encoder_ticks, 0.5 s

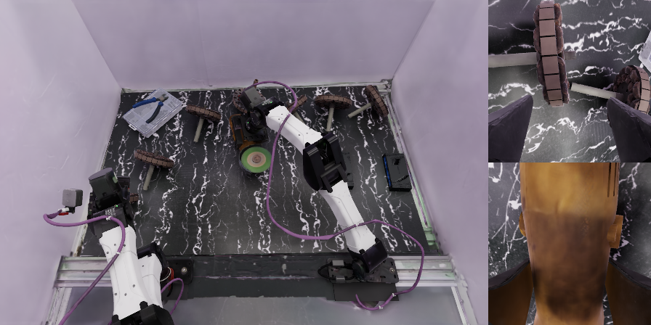R joints 34 147 133 -52 -9 20, 448 40 32, 26 35 -90, 31 -91 -27, 66. L joints 25 37 34 -41 -20 -62, 191 423 143, 47 59 -65, 84 -9 53, 75. Camera -175 19 951, 51 3 -86, 0 -100 -3
2432,3716,3564,1460,1946,2278,66,2332,2472,2438,1583,1818,1339,75

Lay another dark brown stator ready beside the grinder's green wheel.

2431,3723,3568,1455,1942,2277,24,2052,2712,2578,1562,1777,1227,65
